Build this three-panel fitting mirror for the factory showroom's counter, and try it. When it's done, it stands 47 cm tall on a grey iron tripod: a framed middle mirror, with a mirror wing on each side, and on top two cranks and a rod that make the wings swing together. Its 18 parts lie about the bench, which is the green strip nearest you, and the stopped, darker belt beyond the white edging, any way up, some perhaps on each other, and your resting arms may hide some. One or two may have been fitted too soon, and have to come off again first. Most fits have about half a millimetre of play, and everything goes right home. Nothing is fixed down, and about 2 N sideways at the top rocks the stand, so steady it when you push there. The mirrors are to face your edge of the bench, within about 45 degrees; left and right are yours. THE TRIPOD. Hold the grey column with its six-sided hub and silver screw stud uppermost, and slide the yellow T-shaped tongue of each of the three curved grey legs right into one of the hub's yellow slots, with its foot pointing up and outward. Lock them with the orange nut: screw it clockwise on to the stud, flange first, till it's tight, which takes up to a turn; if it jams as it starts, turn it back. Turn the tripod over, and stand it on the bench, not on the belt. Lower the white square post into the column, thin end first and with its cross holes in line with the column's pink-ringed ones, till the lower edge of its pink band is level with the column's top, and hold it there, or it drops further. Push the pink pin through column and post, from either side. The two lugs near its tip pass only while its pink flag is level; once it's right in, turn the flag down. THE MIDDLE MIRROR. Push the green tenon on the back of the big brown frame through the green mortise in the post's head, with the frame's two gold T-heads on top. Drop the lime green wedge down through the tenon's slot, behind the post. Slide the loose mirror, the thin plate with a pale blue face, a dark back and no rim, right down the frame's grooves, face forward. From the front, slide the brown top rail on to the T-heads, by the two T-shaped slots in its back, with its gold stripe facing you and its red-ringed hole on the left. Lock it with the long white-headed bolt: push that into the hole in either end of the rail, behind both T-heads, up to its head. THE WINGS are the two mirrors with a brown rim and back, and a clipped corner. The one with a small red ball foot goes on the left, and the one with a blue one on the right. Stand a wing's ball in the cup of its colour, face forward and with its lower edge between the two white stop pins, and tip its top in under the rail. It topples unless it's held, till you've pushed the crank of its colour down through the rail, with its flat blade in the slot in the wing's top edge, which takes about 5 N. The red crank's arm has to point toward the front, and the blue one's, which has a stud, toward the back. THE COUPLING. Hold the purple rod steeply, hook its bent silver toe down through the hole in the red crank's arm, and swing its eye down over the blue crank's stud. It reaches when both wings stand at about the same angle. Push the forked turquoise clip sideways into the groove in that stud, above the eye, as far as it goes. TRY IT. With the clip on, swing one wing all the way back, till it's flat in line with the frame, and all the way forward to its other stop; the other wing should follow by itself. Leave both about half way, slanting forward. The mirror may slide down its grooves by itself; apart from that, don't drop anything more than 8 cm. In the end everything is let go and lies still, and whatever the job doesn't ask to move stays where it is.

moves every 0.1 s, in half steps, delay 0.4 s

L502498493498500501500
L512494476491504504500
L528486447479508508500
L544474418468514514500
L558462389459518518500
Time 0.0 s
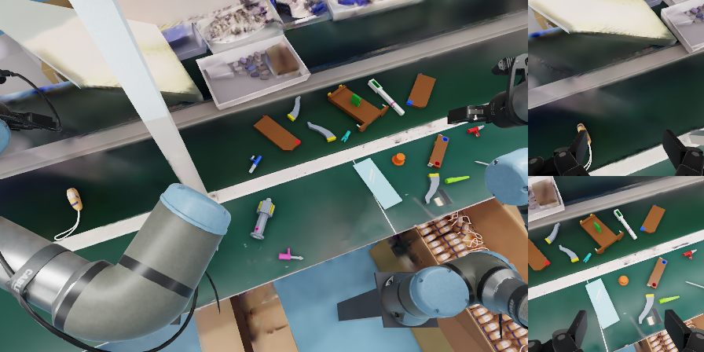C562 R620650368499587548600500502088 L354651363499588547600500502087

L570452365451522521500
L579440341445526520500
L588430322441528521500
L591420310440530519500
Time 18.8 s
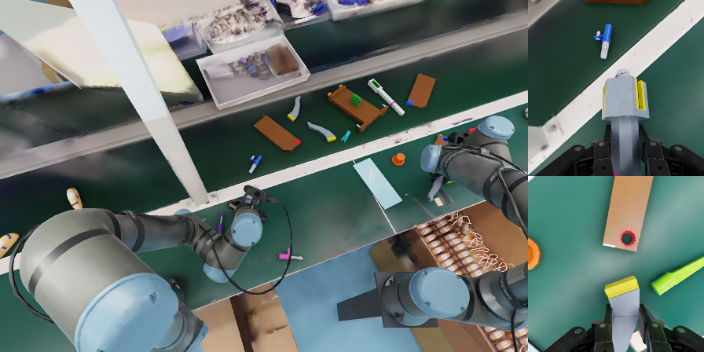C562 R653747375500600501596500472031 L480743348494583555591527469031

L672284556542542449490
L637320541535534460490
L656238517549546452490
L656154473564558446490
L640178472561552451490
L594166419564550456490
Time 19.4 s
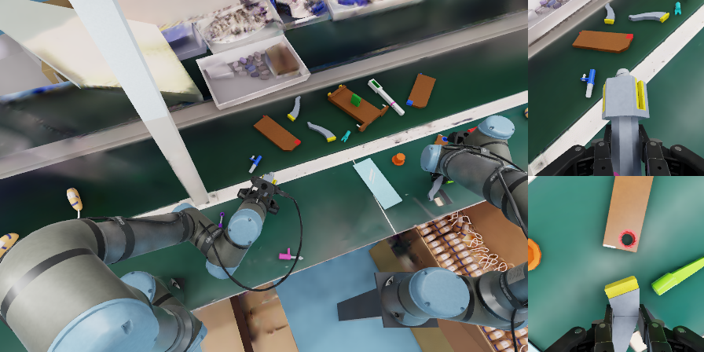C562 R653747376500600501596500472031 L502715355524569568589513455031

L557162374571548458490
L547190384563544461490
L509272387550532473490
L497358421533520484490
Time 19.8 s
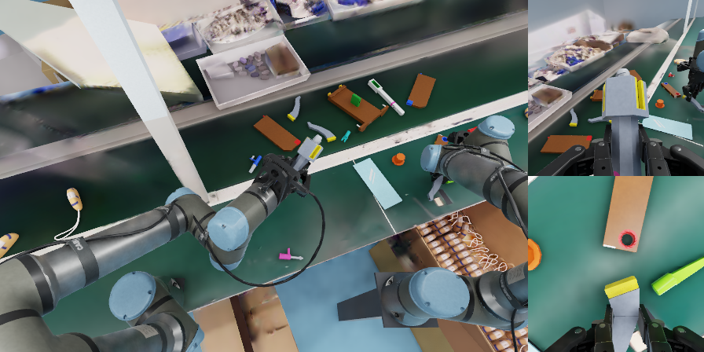C562 R653747376500600501596500472031 L523668351557537573576509436031

L494372430531516485490
L499470481508504497490
hold
hold
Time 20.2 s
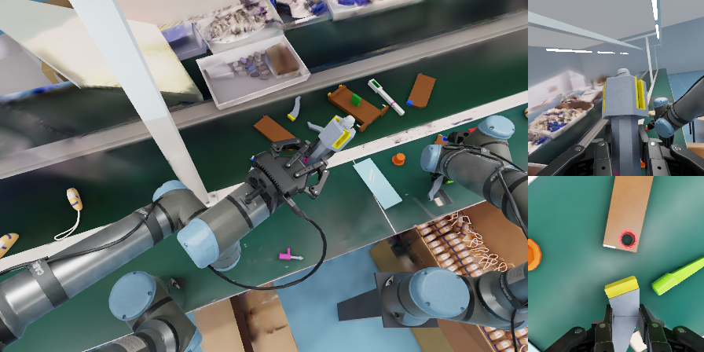C562 R653747376500600501596500472031 L528614328579494561561521424031

hold
hold
hold
hold
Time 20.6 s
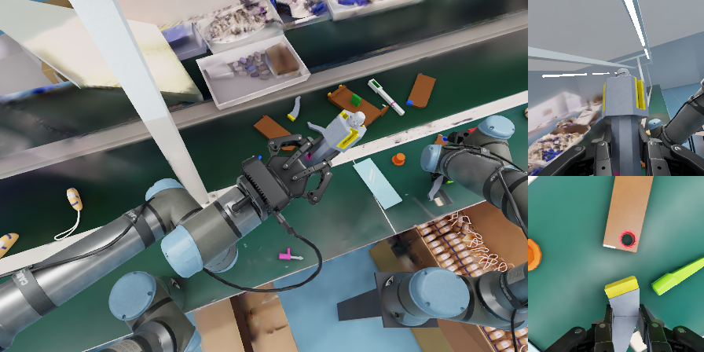C562 R653747376500600501596500472031 L528611326580491560560523423031

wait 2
R492490513504500499490
R467464554518500497490
R425420607536502498490
R374370653556504502490
R324322670570504511490
R371372611550502511490
R345346596551500520490
R308308580558500532490
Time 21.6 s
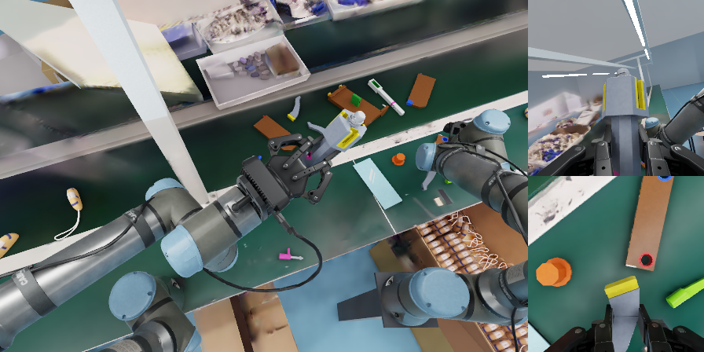C562 R642735391501598519596505472031 L528611326580491560560523423031

R323324570551498530490
R324316534550496538490
R315298504547492547490
R331316499542494544490
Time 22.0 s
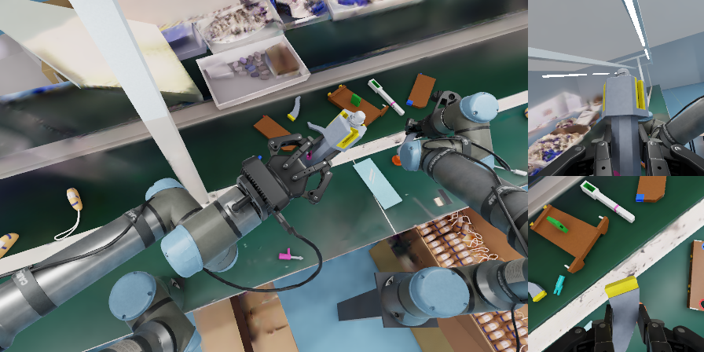C562 R611704412490584553594526476031 L528611326580491560560523423031

R360334474532492544490
R378344458527490544490
R358314440533484552490
R417382454519490536490
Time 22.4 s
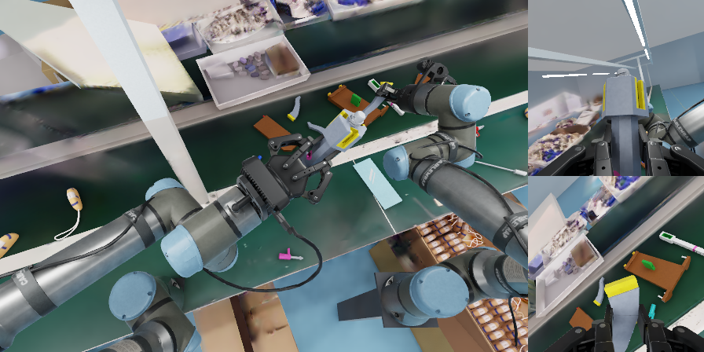C562 R577669416468558575583556492031 L528611326580491560560523423031

R464448477509494516490
R491486494
hold
hold
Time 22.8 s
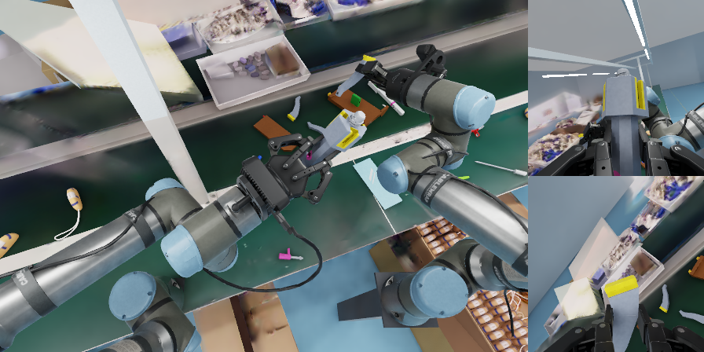C562 R558643408450536579566575507031 L528611326580491560560523423031

hold
R490484493501500504490
R460438469507494520490
R424372429515484541490
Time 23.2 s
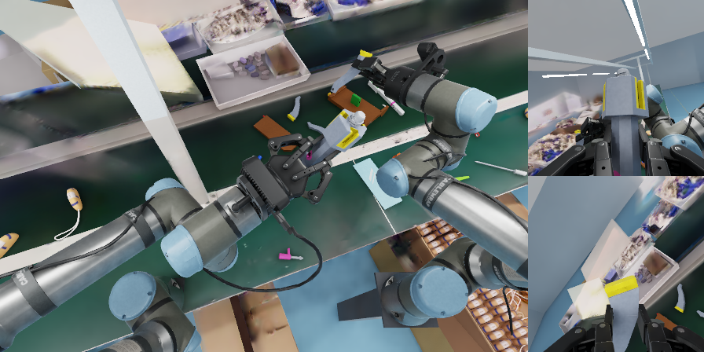C562 R557641407449534579564576509031 L528611326580491560560523423031

R400308380522474564490
R398266329520462582490
R438338374512472558490
R462330352508466566490
R491314321504456576490
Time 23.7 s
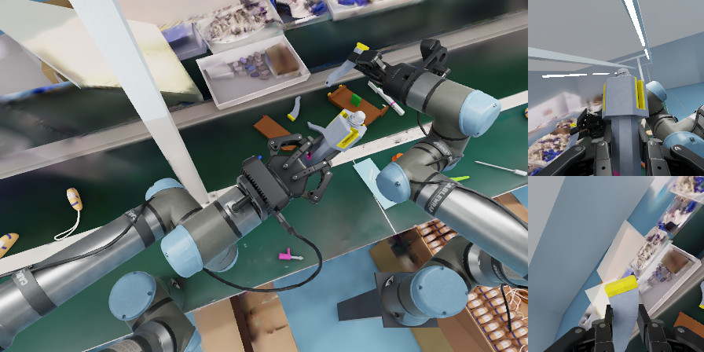C562 R546623396438516577546587519031 L528611326580491560560523423031

R494332336503458569490
R531348339499452567490
R563356335496446570490
R560370352496450562490
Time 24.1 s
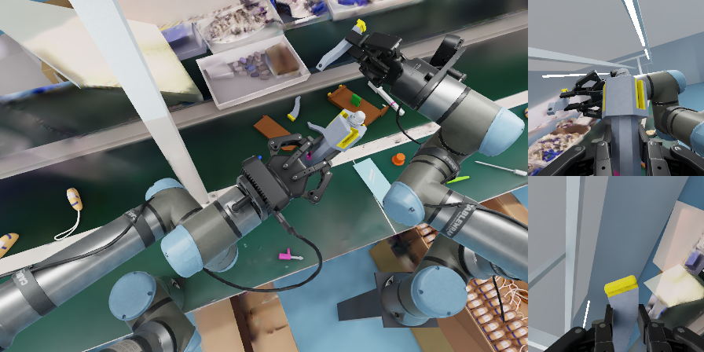C562 R536588367423479560497595531031 L528611326580491560560523423031

R579400381494454554490
R587416399493454552490
R612406382492444560490
R577448436493464538490
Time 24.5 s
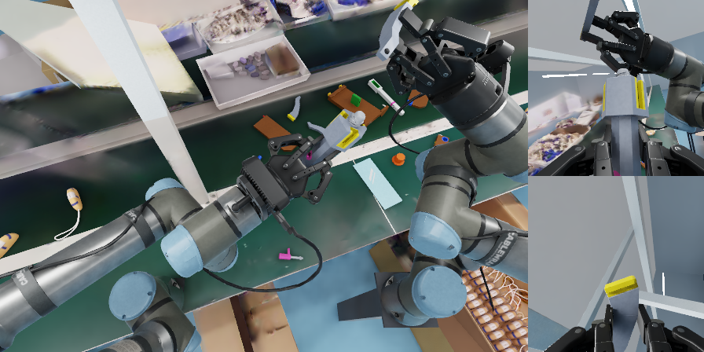C562 R545560337425445535448583520031 L528611326580491560560523423031

R537480473496484515490
R508496494
hold
hold
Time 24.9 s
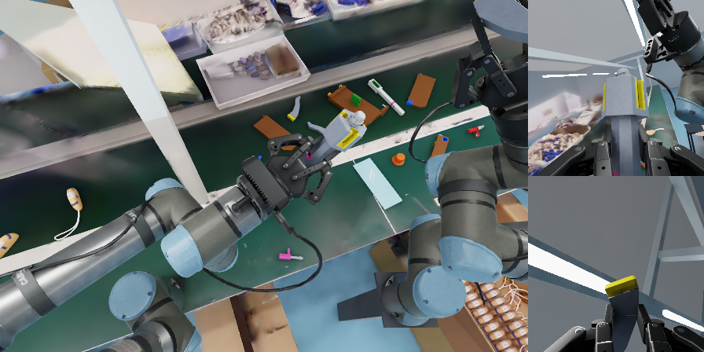C562 R560547321436425519424565500031 L528611326580491560560523423031

hold
hold
R463546497491486487490
R387650484467458462490
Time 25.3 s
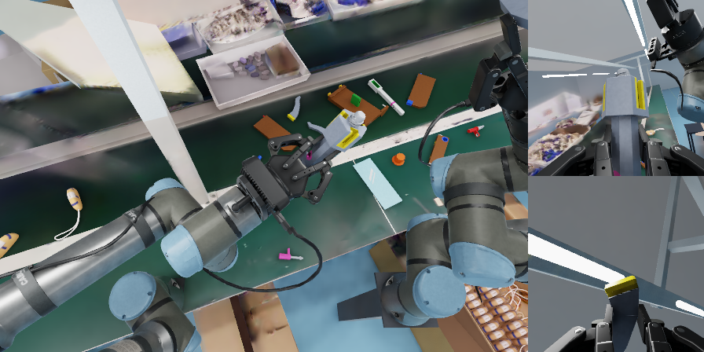C562 R562546320437424519423563498031 L528611326580491560560523423031

R326758458448436436490
R373698461462454451490
R422644465477472465490
R475552486492490489490
R479544488493492490490
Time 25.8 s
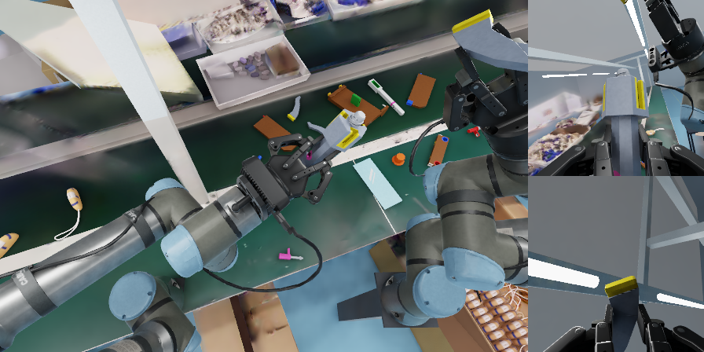C562 R545569318421441515440575472031 L528611326580491560560523423031

hold
hold
hold
hold
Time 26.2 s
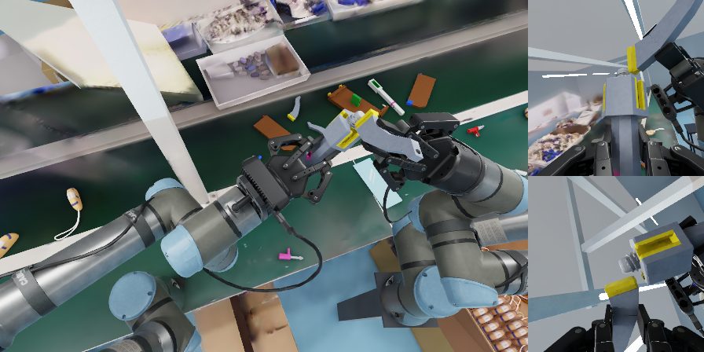C562 R535587313411455509456579457031 L528611326580491560560523423031

hold
hold
R498504501
R498508501503500500490
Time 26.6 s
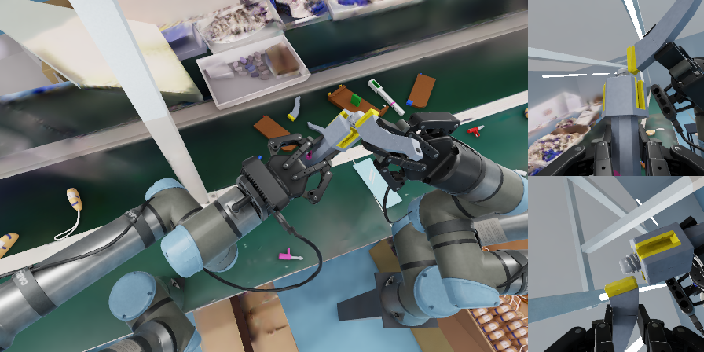C562 R535587313411455510456579458031 L528611326580491560560523423031

R498508501
R497510502
R496508501
R496510501
R496506498
R497506500
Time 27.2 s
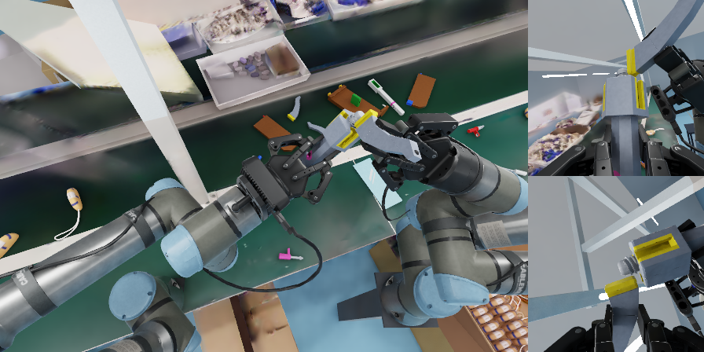C562 R535588313411455509455579458031 L528611326580491560560523423031

R497506500
R497506500
R497508500
R497506500
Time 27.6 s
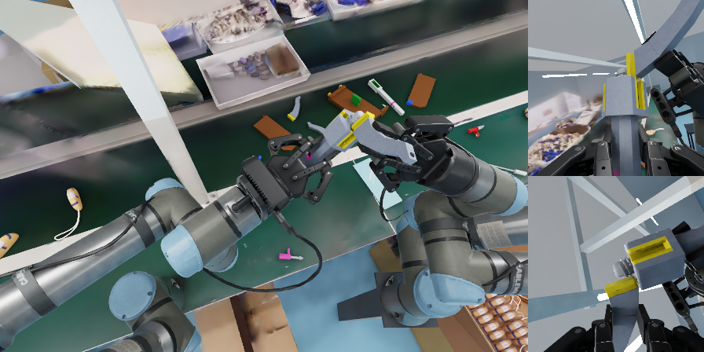C562 R534589313411455509456579458031 L528611326580491560560523423031

R498506501
R497504500
R497506500
R497508500
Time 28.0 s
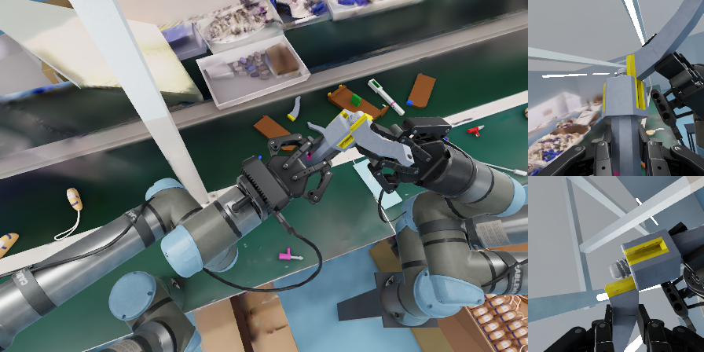C562 R534590313411455509455579458031 L528611326580491560560523423031

R496508501
R497506500
R496506501
R497508500
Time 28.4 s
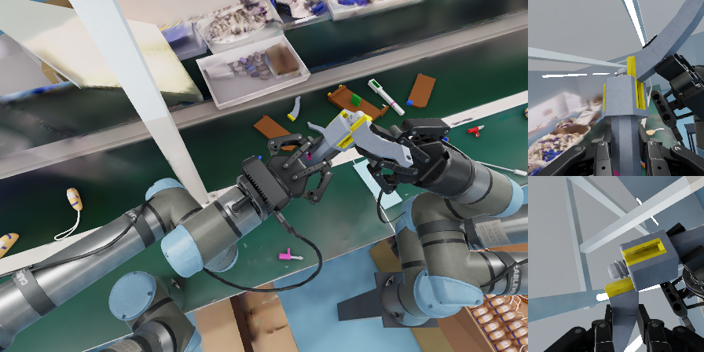C562 R534590313411455509455579458031 L528611326580491560560523423031

R497506500
R497504500
hold
hold
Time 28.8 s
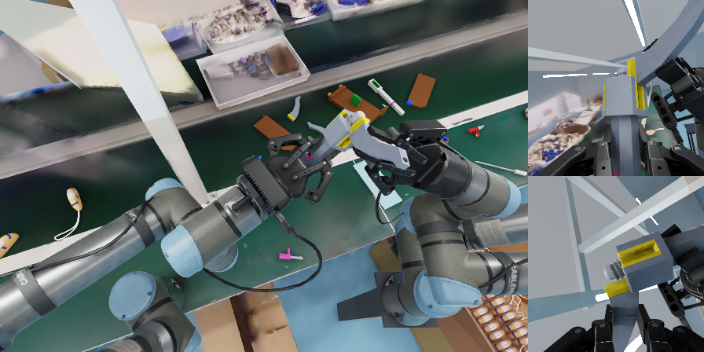C562 R533591313411455509455579458031 L528611326580491560560523423031

hold
hold
R500502500
R500504500
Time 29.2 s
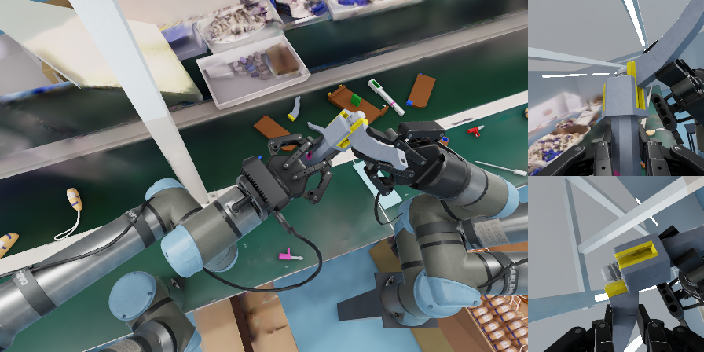C562 R533592313411455509455579458031 L528611326580491560560523423031

R497508500
R497510500
R494510499
R496508498
R494508499
R497508500
R497508500
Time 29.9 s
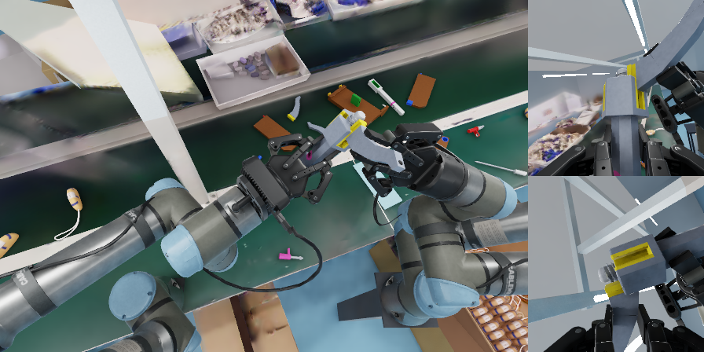C562 R532593313411455509456579458031 L528611326580491560560523423031

R497508500
R497506500
R497506500
R497506500
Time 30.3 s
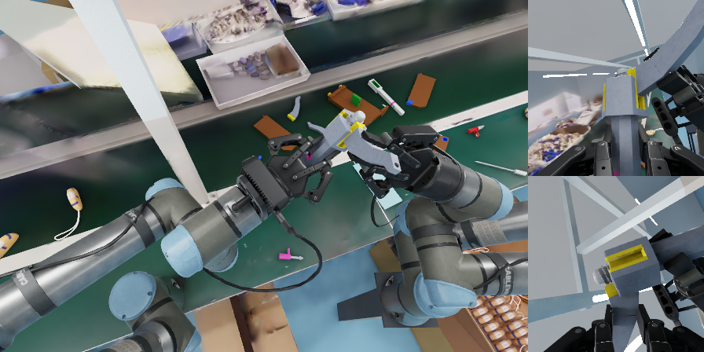C562 R532594313411455509456579458031 L528611326580491560560523423031

R497506500
R497506500
R497506500
R497506500
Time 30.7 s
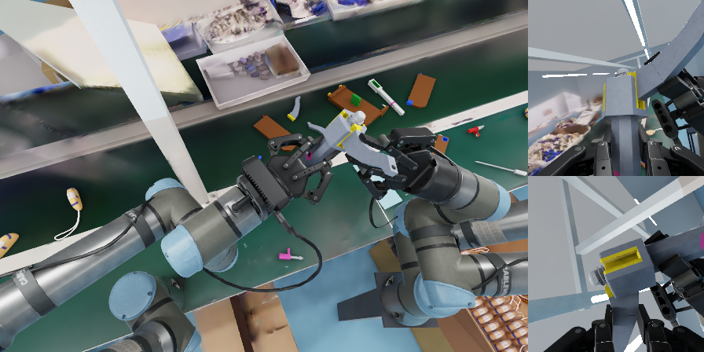C562 R531595313411455509456579458031 L528611326580491560560523423031

R497506500
R497506500
R500504500
R500504500
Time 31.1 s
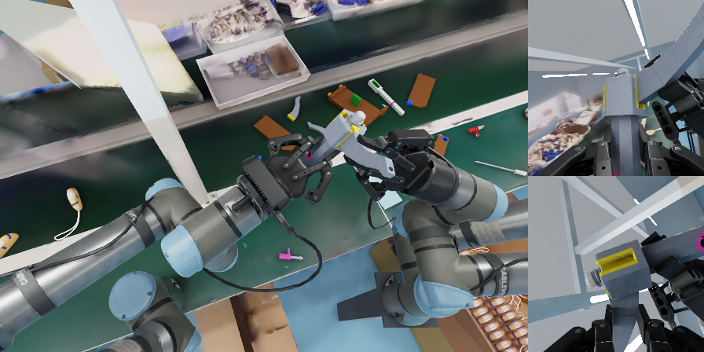C562 R531596313411455509456579458031 L528611326580491560560523423031

hold
hold
hold
hold
